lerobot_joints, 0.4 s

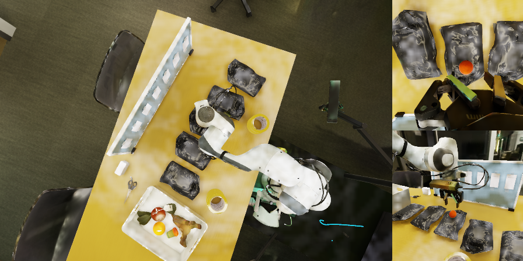R joints 5 2 -16 -117 -1 121 -6, 550 -102 139, 0 0 -100, 7 100 0, 73. Camera 529 31 1432, 3 -6 -100, -89 -46 0
{"j1.pos": 5.0, "j2.pos": 2.3, "j3.pos": -15.5, "j4.pos": -117.4, "j5.pos": -0.9, "j6.pos": 120.8, "j7.pos": -5.9, "grip.pos": 84}

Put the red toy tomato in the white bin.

{"j1.pos": 4.7, "j2.pos": 5.4, "j3.pos": -15.6, "j4.pos": -119.7, "j5.pos": 0.1, "j6.pos": 126.0, "j7.pos": -6.8, "grip.pos": 83}
